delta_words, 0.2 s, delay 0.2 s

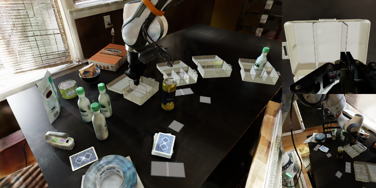R -36 461 705, -2 100 -2, -62 -3 -78, 5. Camera 546, -2 60 80, 100 3 0

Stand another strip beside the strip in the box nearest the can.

R left 2 up 1 away 3 tipaway 0 close 5
